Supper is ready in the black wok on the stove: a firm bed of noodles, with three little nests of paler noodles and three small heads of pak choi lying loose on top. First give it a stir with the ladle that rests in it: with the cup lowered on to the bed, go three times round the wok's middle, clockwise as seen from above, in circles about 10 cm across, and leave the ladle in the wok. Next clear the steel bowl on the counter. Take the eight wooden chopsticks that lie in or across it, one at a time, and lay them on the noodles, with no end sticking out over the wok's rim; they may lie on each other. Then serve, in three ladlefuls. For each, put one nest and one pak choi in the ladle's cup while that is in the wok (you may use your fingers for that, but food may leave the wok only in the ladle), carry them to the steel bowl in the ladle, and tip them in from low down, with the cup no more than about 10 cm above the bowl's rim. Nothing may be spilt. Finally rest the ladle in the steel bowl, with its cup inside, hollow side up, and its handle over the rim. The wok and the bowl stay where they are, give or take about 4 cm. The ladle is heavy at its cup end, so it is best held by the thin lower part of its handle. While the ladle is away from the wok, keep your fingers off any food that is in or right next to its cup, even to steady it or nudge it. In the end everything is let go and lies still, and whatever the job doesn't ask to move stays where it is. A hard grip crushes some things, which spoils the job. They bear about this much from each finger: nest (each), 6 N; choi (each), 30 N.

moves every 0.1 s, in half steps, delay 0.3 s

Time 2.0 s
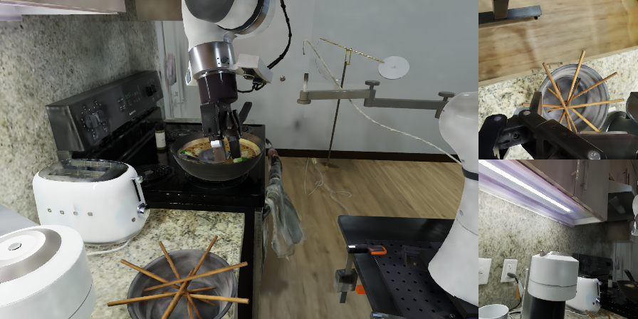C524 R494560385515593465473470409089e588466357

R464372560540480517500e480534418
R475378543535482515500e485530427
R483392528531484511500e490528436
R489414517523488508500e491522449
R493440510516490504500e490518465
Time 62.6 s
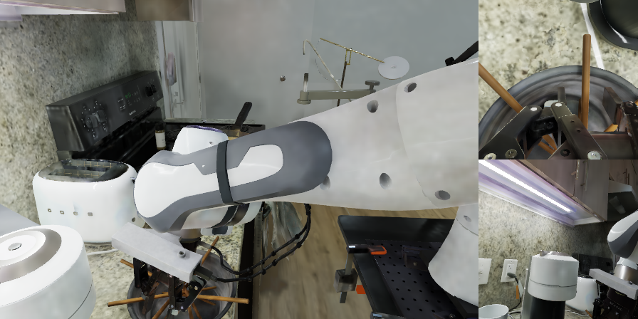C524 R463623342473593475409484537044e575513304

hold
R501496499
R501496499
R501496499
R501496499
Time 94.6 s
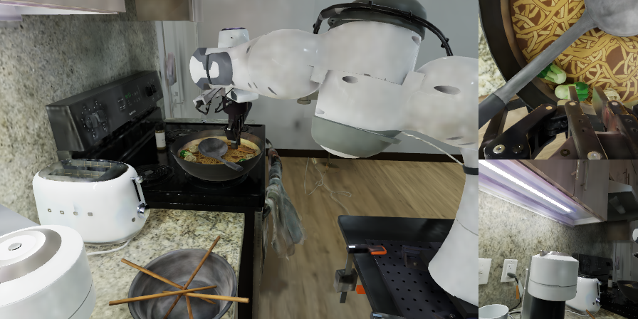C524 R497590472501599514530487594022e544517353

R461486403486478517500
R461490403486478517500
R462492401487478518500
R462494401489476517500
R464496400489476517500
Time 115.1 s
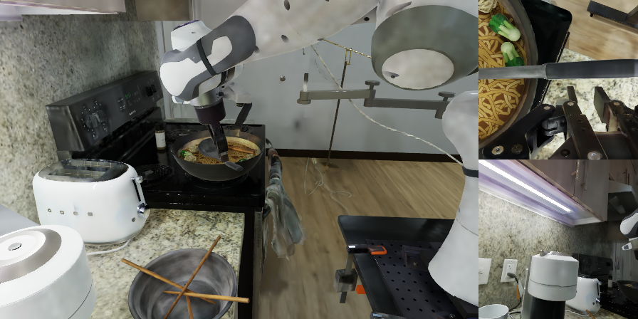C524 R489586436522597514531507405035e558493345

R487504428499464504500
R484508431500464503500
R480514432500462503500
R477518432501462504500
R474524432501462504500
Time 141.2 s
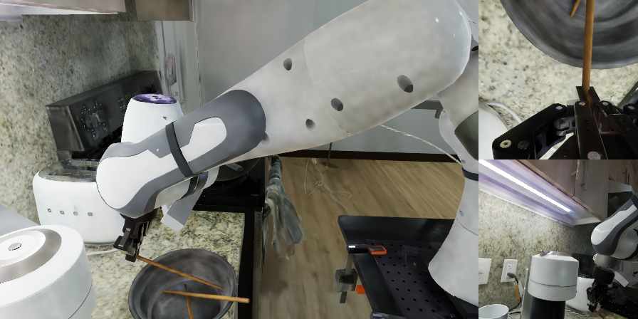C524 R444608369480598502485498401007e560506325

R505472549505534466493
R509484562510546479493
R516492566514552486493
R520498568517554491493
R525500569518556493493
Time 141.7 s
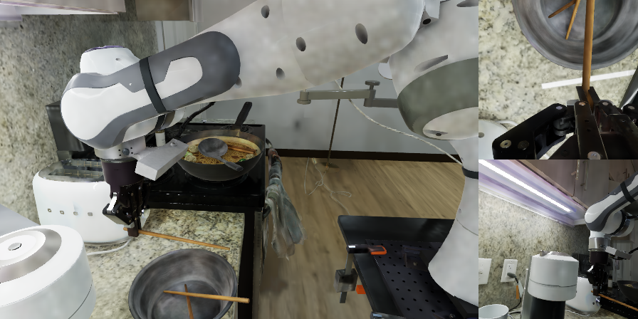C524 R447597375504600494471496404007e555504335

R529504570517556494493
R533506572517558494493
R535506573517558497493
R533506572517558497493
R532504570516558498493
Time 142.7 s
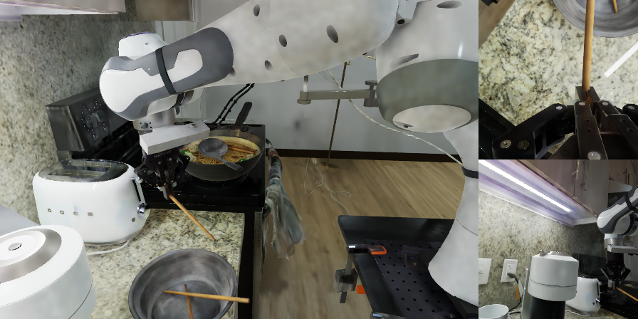C524 R460593403507600501416506446007e554503338

R520502573514558503493
R519502575514558503493
R519502575516558504493
R518502573516558504493
R518500573516558504493
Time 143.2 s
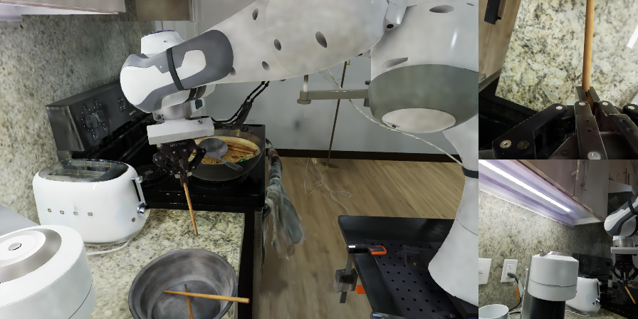C524 R467593417507600502402507480007e553504340

R518500573516558504493
R516498575516558504493
R516498575516558504493
R516498575516558504493
R516498575516558504493
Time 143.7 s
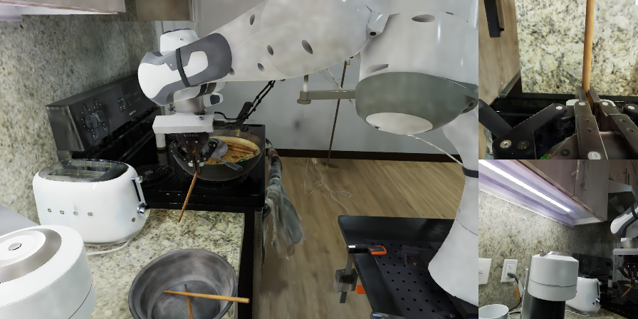C524 R473592430507600504401506513007e551505342

R516498575516558504493
R516498575516558504493
R516498575516558504493
R515496576514556506493
R515496576514556506493
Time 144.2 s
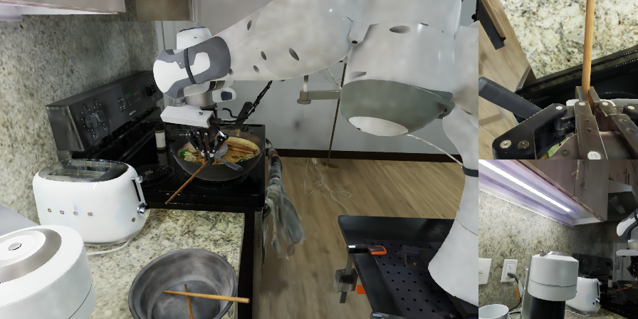C524 R480591445506600507414502551007e549507347

R515496576514556506493
R515496573514558506493
R515498573514558506493
R513500572514556506493
R515500573514556506493
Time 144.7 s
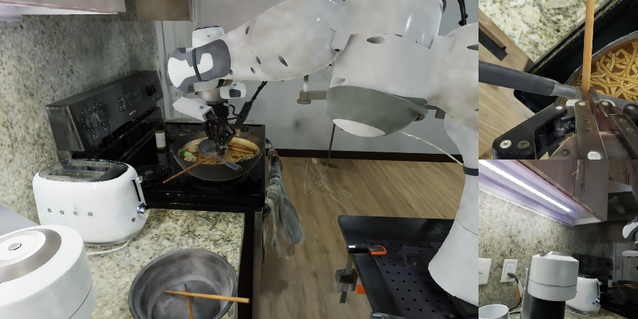C524 R487590460506599510437496578007e547509352

R515500573514556506493
R513500575514556506493
R513500575514556506493
R512500576514556506493
R512500576514554506493
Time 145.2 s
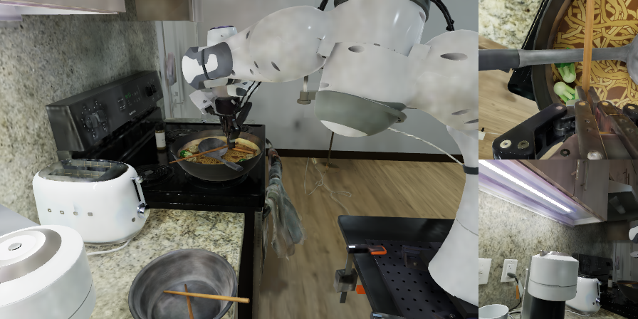C524 R495590473505599512469491595007e545512359

R512500579514554506493
R512500579516554507493
R512502579516556507493
R511502578516556507493
R509502579516554507493
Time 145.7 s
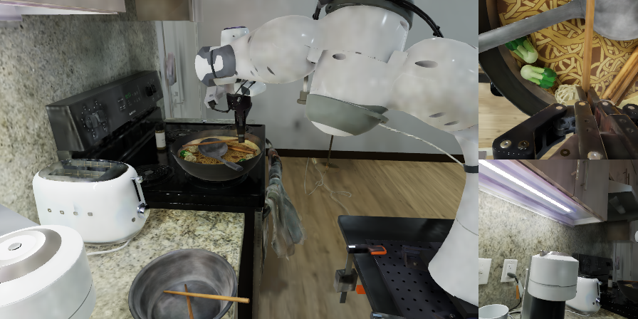C524 R504589486505599514505486599007e544514366

R506518576516550507493
R502530572514546506493
R493530555514534503493
R482542538511520500493
R472546523510510499493
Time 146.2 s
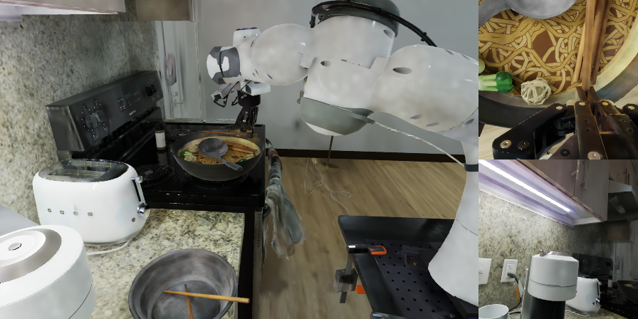C524 R511590498505599515536484592007e543517373

R466546514510504499493
R466542512510502499493
R468536513508502500493
R470530513508502500493
R472526514508500500493
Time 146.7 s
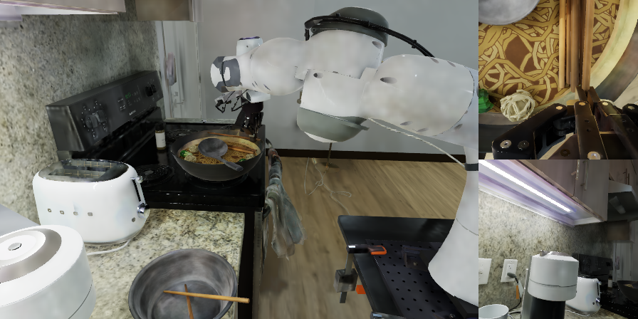C524 R513597502506598517547482587007e543521376

R472526514508500500493
R472526514508500500493
R472524514508500500493
R473518513507500501493
R473512513507500501493
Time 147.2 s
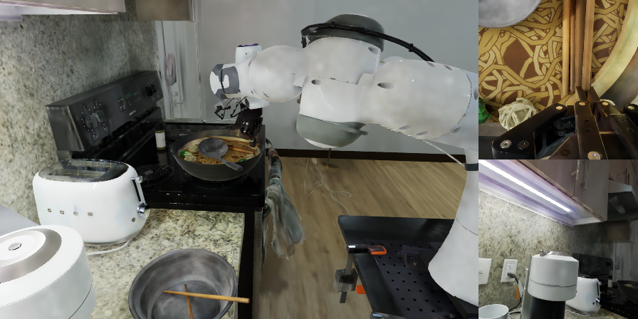C524 R513601502507598517547482586007e542523376

R473508513507500501493
R473508513507500501493
R472508512507500499493
R476508510507500499493
R483508509
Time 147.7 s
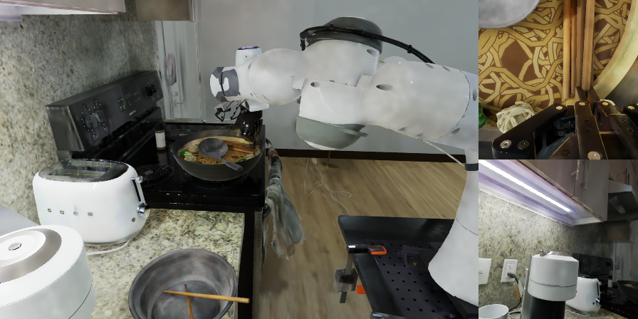C524 R512603503506598518547482586007e542524377

R492506506
R499502504
hold
R503494500
R501494499
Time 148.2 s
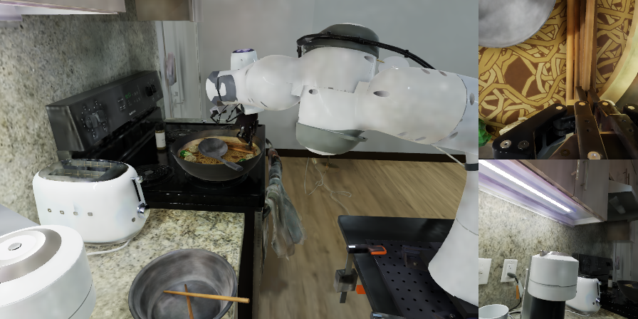C524 R509604504507598521547478586007e542527377

R500494497
R500494497
R500494497
R499496496
R500498494
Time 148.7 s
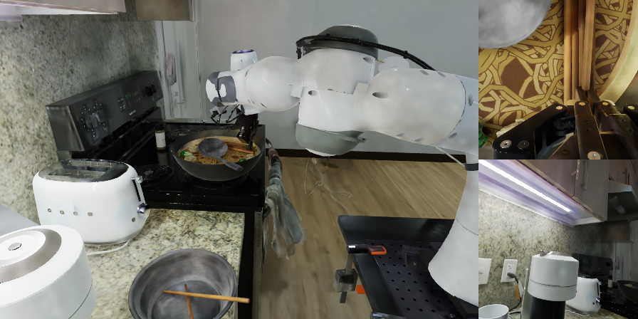C524 R510604504507598521547478585007e542527377

R500498494
R500498494
R500498494497500500515
R500500494497500500515
R500500494497500500515
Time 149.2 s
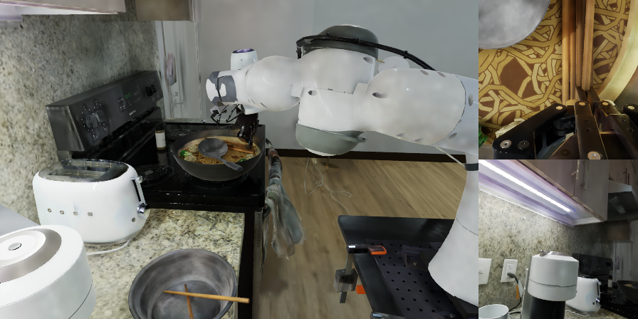C524 R510604504507597521547478585007e542527377

R500500494497500500505
R500500494
R500500494
hold
hold
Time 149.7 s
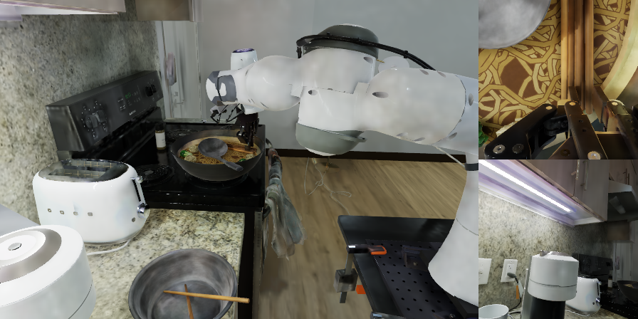C524 R509604504507598521547479585022e542527377

hold
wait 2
R498456484500492497500
R495412468500484494500
R491402441497470492500
R489410419493460490500
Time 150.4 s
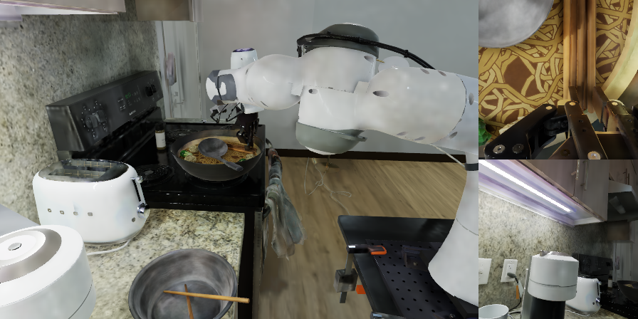C524 R509603504507598520547479586022e542526376

R498446431493468493500
R502468426493464490500
R506478425491458489500
R506478417491452486500
R502472409491448486500
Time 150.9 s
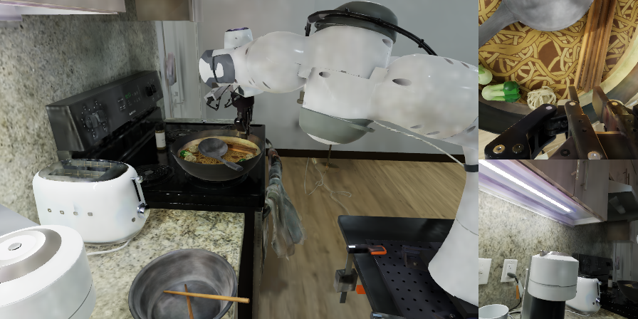C524 R505588493508598519529480594022e543518368

R501466405490446487500
R499464404489446489500
R501464405489446489500
R502464407487446490500
R502466407487446490500
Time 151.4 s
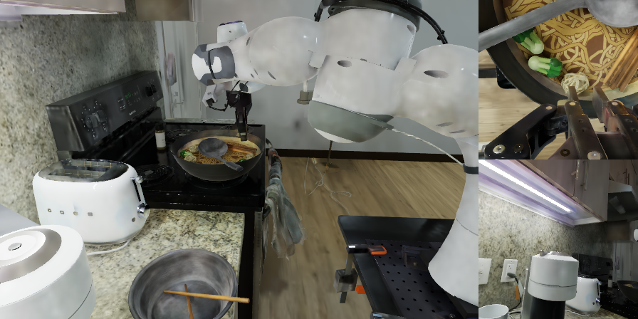C524 R503585477511598515496485599022e545513357

R502466407489446492500
R502472407489446492500
R505478407489444492500
R508488407487444493500
R511494407487446493500
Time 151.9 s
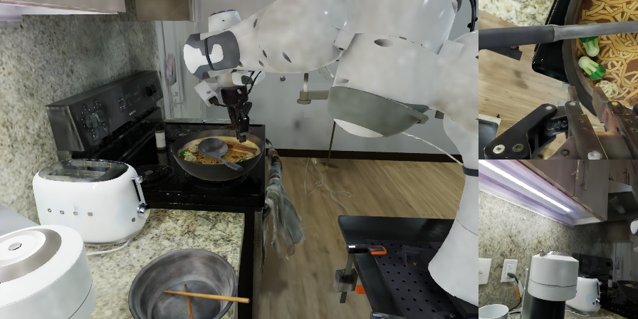C524 R501579459513599511462495592022e549507346

R513498407487446493500
R513498407487446493500
R512498405487446493500
R511496407487446496500
R512496408487446496500
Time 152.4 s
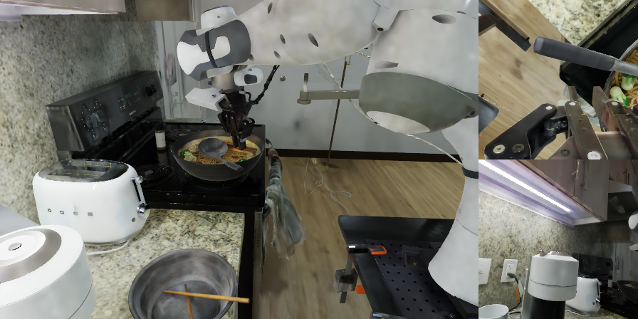C524 R501580441516599507432506573022e555503336

R512494411486446497500
R512494411486446497500
R511494412486446497500
R511494412486446497522
R511496412486448497522
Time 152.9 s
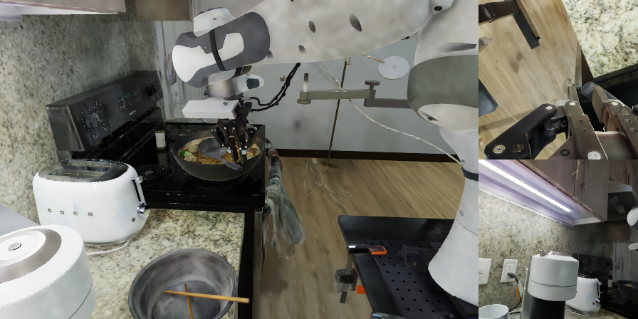C524 R501582422518598503412515544022e563498327

R511496412484448499519
R508498412484448499509
R508502415484446499500
R505506415483446500500
R505516418483446500500
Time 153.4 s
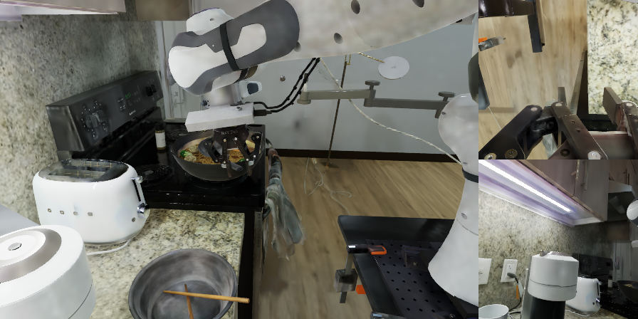C524 R501583403520598500403520510044e571494321

R502524421483448500500e532480490
R501530425484448502500
R498534428484448502500
R494536429484448504500
R491538429483448506500
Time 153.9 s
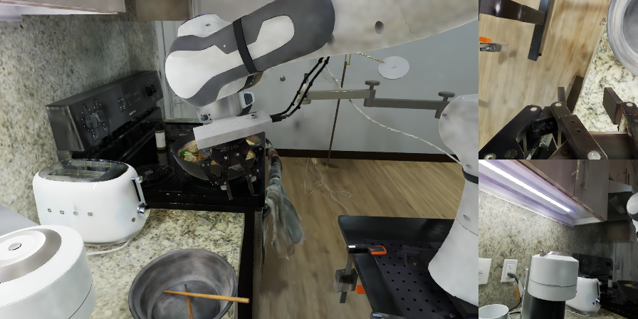C524 R502586385523597495406521474044e577491318

R488538429483450509500
R488540429483450509500
R487540428482450510500
R487540428480450509500
R487540428480452509500
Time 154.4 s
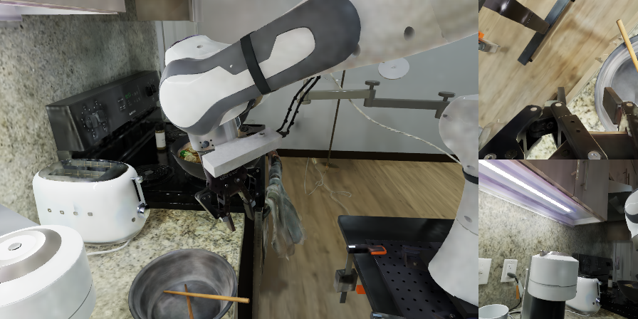C524 R501594369527596492421518441044e580489316

R482540429480452511500
R481546437482458510500
R483552444485462510500
R483540469490476510500
R484546490494486509500
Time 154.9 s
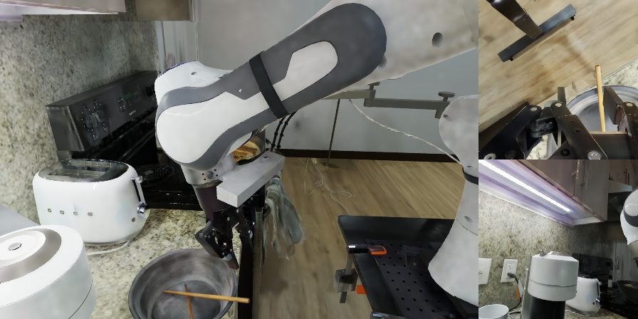C524 R501602352529595488445506417044e582488316

R485548507497494509500
R486550514499498507500
R487550521501502507500
R490548524503504506500
R492544528506504506500
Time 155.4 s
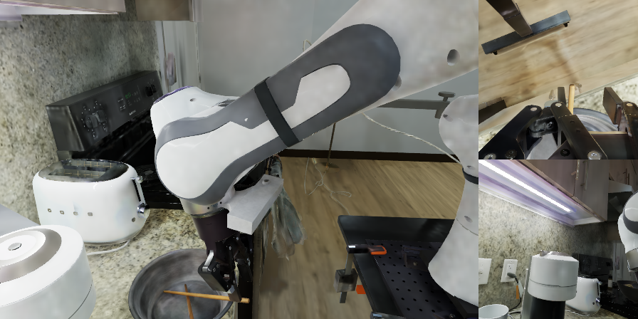C524 R502609344529595486457500410044e581489316

R492542531507504504500
R492542531507504504500
R490542533507504504500
R492542534509504506500
R490538535509504506500
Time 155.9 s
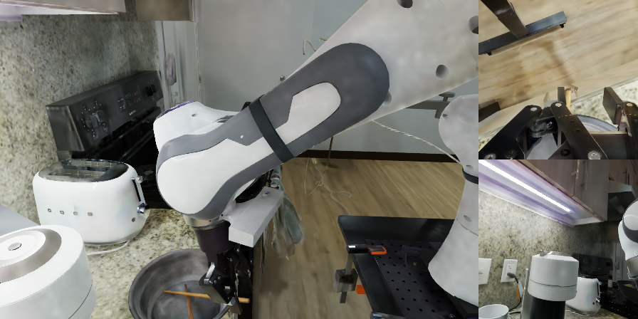C524 R502614343529594484457498410044e580490316

R490532535509504506500
R489526534506504506500
R489522534506504506500
R488522535506504506500
R492518531507502504500
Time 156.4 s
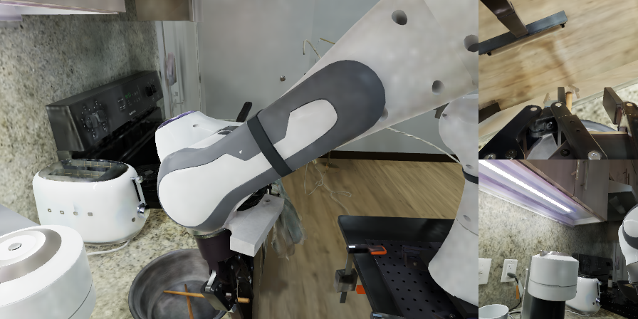C524 R502617343529594485457499410044e579492315

R496514521
R499508510
hold
R500498497
R500494494
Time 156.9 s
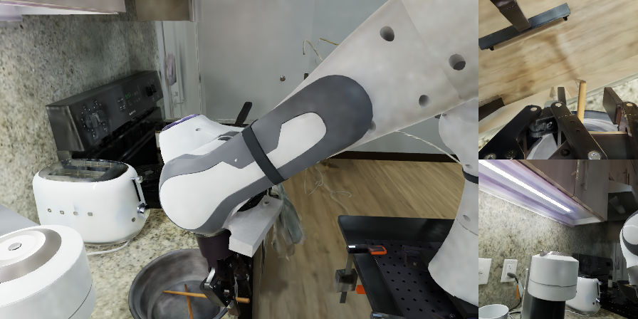C524 R501620347527595487455500411044e577494315

R500494494
R499494496
R500494497
R500494500
R500496500
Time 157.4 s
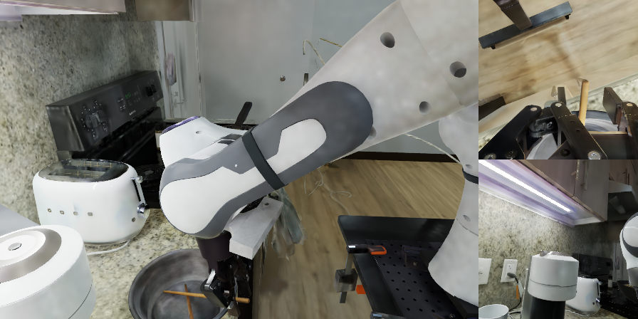C524 R501620347527596487456501410044e577495314

hold
hold
hold
R501498499499502499460
R501498499499502499460
R501498499499502499460
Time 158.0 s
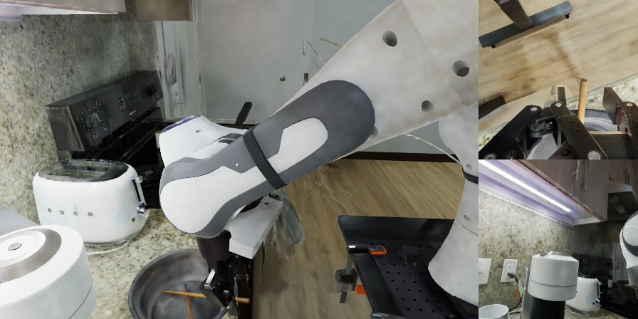C524 R501620347526596488456501410044e578495314

R501498499499502499469
R501498499499502499479
R501498499499502499489
R501498499499502499493
R501498499499500499493
